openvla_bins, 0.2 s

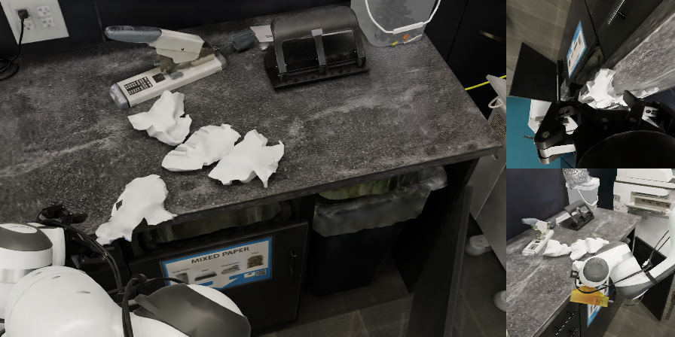R -307 131 1128, 45 0 89, -65 -69 32, 88. Camera 1036, 0 -62 -79

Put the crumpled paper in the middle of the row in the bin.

128 128 128 128 128 128 253
